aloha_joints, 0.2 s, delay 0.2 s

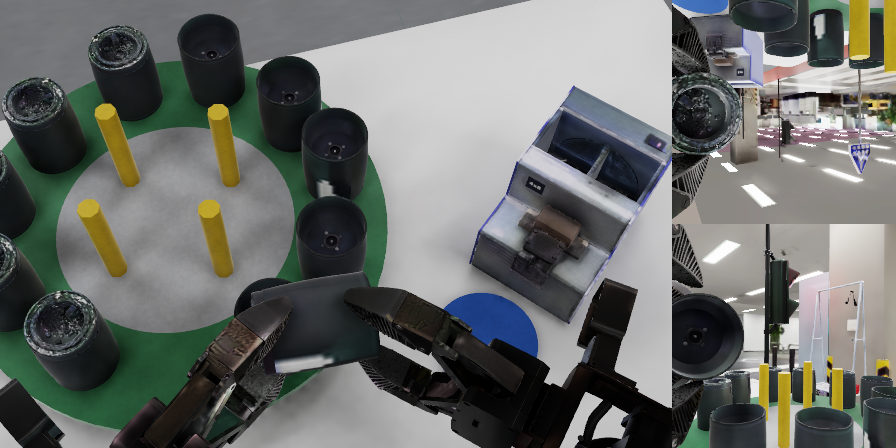R joints 18 -21 2 -120 -112 38 -4, 392 -33 220, 64 77 0, 0 0 -100, 81. L joints 17 22 -9 -122 108 31 6, 394 -2 218, 65 -76 -1, 0 -1 100, 69. Camera 122 13 838, 49 -9 -87, -17 -98 0
[0.299, 0.376, -0.158, -2.135, 1.886, 0.543, 0.112, 0.73, 0.317, -0.373, 0.042, -2.093, -1.955, 0.661, -0.073, 0.86]

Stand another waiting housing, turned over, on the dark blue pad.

[0.299, 0.379, -0.162, -2.134, 1.886, 0.538, 0.106, 0.69, 0.300, -0.389, 0.071, -2.086, -1.958, 0.634, -0.073, 0.48]
